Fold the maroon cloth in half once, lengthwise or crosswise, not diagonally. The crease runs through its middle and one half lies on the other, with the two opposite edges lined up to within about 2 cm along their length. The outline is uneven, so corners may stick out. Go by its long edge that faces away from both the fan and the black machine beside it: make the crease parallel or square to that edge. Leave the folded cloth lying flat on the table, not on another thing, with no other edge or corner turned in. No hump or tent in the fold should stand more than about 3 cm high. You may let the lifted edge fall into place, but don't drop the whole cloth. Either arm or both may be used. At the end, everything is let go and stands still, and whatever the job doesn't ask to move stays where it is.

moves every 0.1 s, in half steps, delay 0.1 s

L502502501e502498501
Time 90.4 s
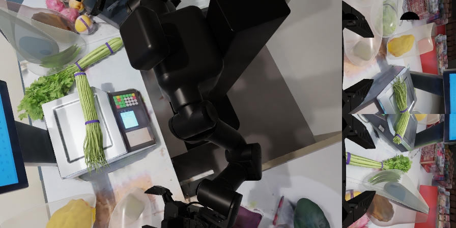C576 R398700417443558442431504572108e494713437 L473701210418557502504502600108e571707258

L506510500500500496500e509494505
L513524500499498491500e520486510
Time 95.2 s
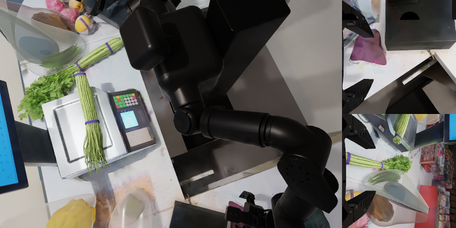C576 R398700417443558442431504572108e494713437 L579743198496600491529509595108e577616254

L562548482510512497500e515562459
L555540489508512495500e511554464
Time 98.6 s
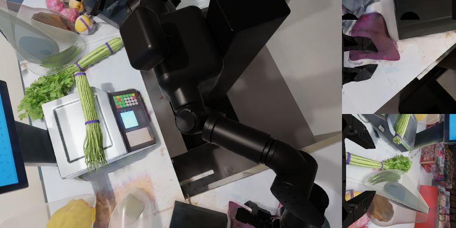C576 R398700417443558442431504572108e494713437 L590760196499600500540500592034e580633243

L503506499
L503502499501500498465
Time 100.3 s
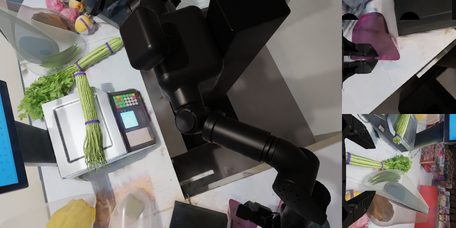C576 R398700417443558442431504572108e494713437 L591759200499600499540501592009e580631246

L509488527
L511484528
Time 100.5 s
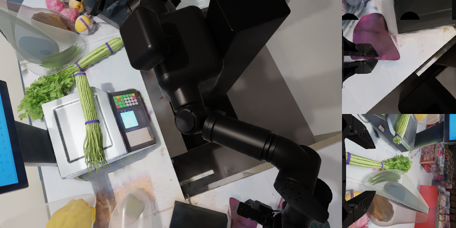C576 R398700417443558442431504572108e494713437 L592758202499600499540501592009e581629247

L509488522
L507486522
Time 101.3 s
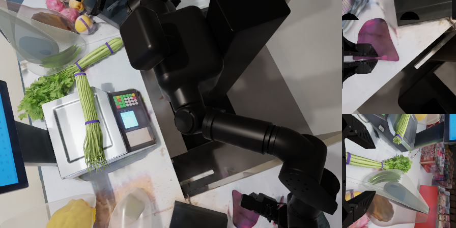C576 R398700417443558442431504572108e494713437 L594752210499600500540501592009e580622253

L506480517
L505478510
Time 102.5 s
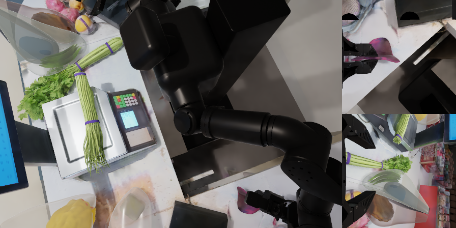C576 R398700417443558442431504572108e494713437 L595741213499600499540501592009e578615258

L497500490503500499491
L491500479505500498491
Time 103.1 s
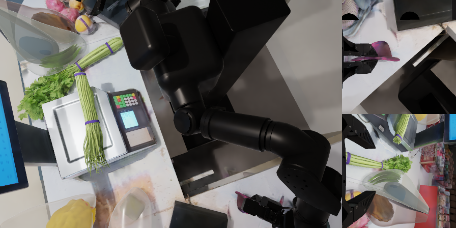C576 R398700417443558442431504572108e494713437 L592741209501600503539496592009e577616253

L491508471505500498491
L494506476
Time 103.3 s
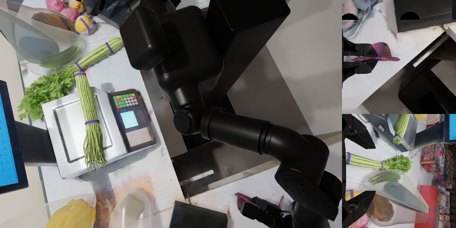C576 R398700417443558442431504572108e494713437 L592742206502600506539494592009e576617251

L493508478503500497491
L492510476506500496491
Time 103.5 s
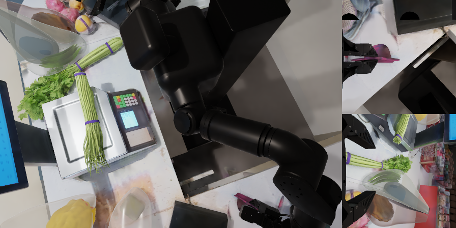C576 R398700417443558442431504572108e494713437 L591742204502600507539493592009e576619248

L489512472505500498491
L495508479
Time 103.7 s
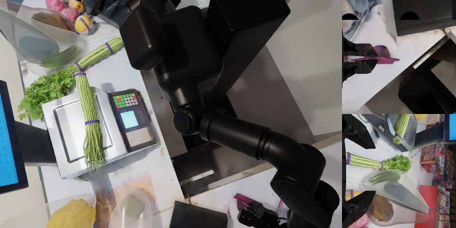C576 R398700417443558442431504572108e494713437 L589744201504599509539490591009e575620245

L496510482503500497491
L495512483
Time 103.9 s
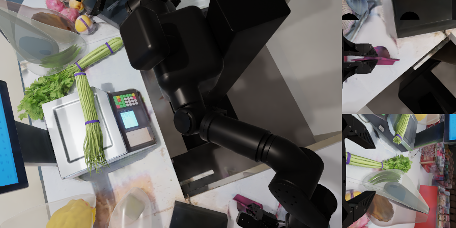C576 R398700417443558442431504572108e494713437 L589745200504599510539489591009e574622243

L492514480503502497491
L495512483
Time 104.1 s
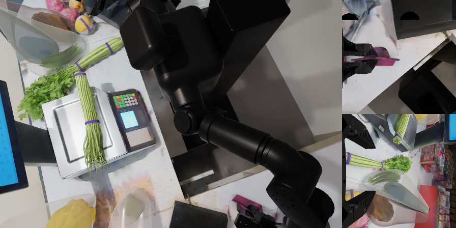C576 R398700417443558442431504572108e494713437 L589746198505599512539487591009e574623241

L494508487503500499491
L497508490
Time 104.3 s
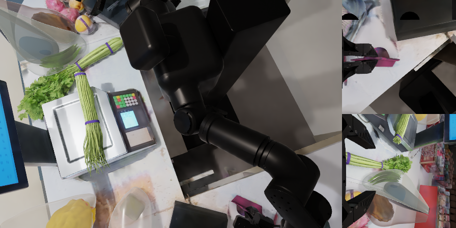C576 R398700417443558442431504572108e494713437 L588747197506599513539486591009e573624240

L498510489503500499491
L497512490
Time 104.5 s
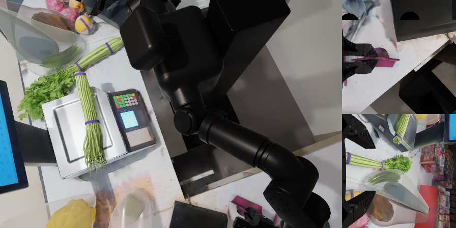C576 R398700417443558442431504572108e494713437 L587748196506599514539485591009e573626239

L497512490503500499491
L499510491
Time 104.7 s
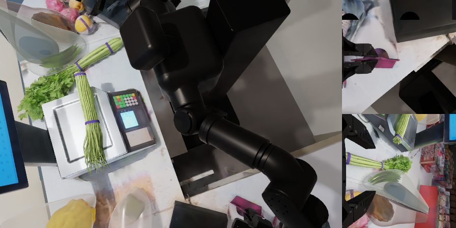C576 R398700417443558442431504572108e494713437 L587749195506599514539484591009e573627238

L501510492503498499491
L502508494
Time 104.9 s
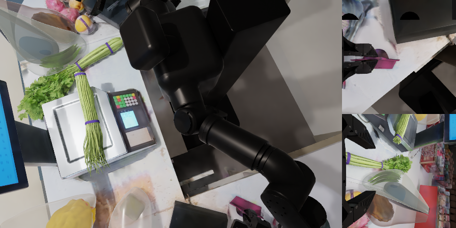C576 R398700417443558442431504572108e494713437 L587749194506599515539484591009e573628237

L500508496503500499491
L501508498
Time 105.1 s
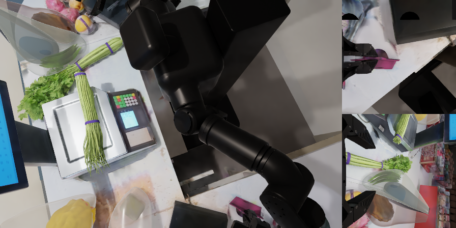C576 R398700417443558442431504572108e494713437 L587750194507599516539483590009e572629236

L501508498
L501508498501500498491
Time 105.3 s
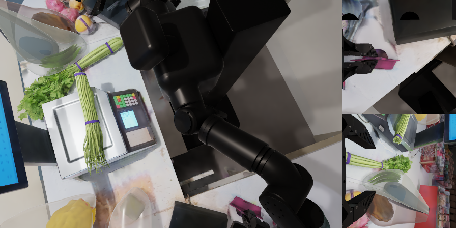C576 R398700417443558442431504572108e494713437 L586751194507598516539482590009e572630235

L501506496
L500506496503500499491
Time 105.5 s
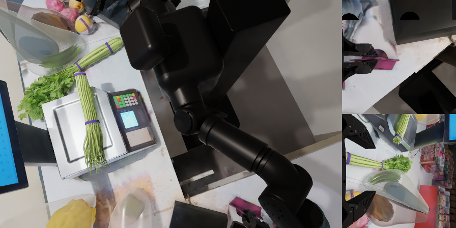C576 R398700417443558442431504572108e494713437 L586751193507598516539482590009e572630235

L501506496
L499508497
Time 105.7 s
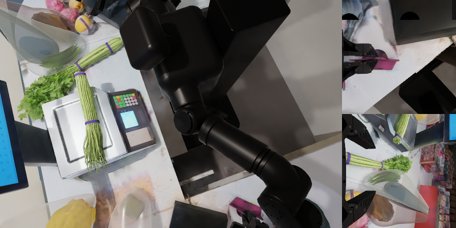C576 R398700417443558442431504572108e494713437 L586752193507598517539481590009e572631234

L500506500
L500508500503500499491
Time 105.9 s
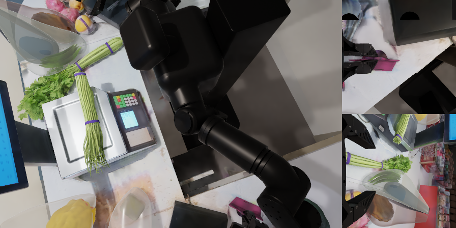C576 R398700417443558442431504572108e494713437 L586752193507598517539481590009e572631234

L501508498
L501508498
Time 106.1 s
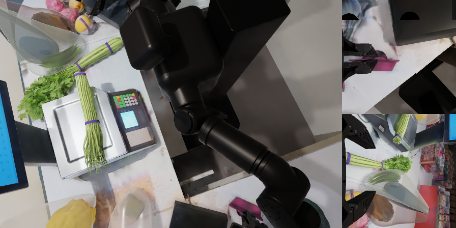C576 R398700417443558442431504572108e494713437 L586753192508598518539481590009e572632233

L500508500
L500506500
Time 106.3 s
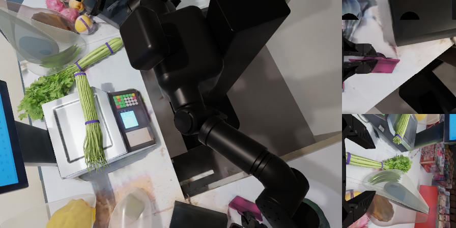C576 R398700417443558442431504572108e494713437 L586753192508598518539480590009e571633233

hold
hold
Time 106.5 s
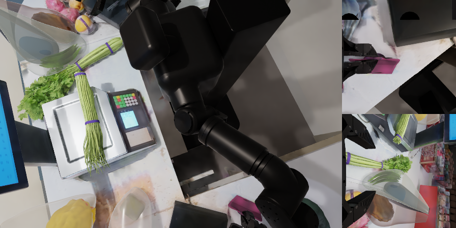C576 R398700417443558442431504572108e494713437 L586754192508598518539480590009e571633233

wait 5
L500500500501500498521
L500500500501500498521
L497500501502500501518
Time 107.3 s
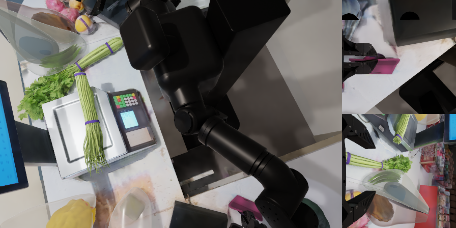C576 R398700417443558442431504572108e494713437 L586754192509598519539480590021e571633232

L497500501502500501508
hold
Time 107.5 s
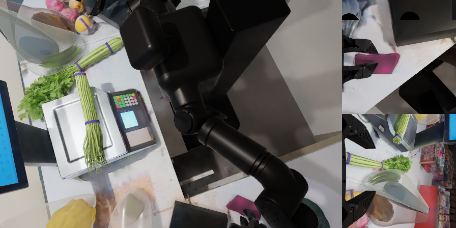C576 R398700417443558442431504572108e494713437 L586754192508598519539479590028e571633232

hold
hold
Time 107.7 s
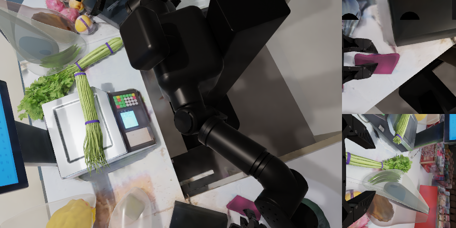C576 R398700417443558442431504572108e494713437 L586754192508598519539479590028e571633232

hold
L503488503496500500540
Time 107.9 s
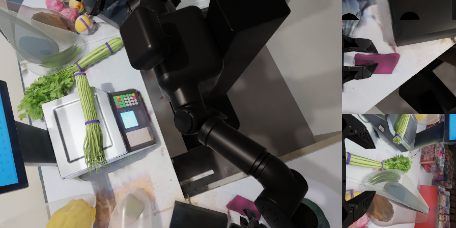C576 R398700417443558442431504572108e494713437 L586754192508598519539479590028e571633233

L504476506492500504540
L505470508490500503540
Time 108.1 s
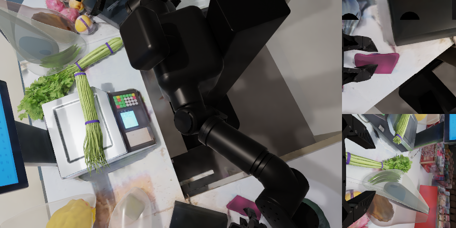C576 R398700417443558442431504572108e494713437 L587752193508598517539482590055e572631234

L501472509492500504540
L501472509492500504540
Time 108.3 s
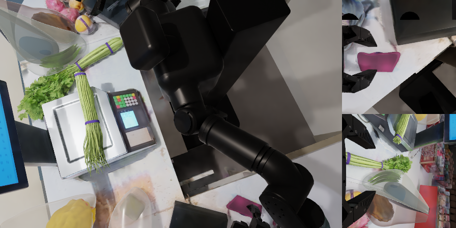C576 R398700417443558442431504572108e494713437 L587749194506599514539485591076e573628237

L502470507490500505530
L502470507490500505517
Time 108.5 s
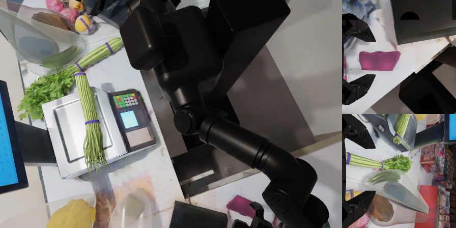C576 R398700417443558442431504572108e494713437 L587746194505599510539488591101e573625240

L501470509492500505507
L500482506
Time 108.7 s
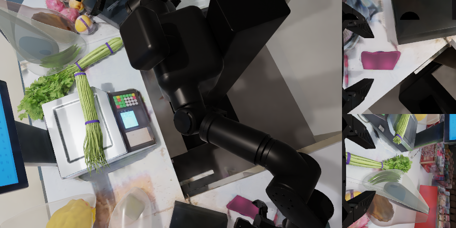C576 R398700417443558442431504572108e494713437 L587743195503600507539492592108e574622243

L499492502
hold
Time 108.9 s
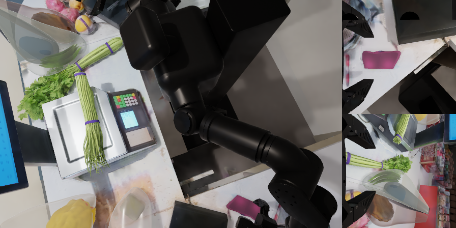C576 R398700417443558442431504572108e494713437 L588742196503600507539493592108e574621244

hold
hold
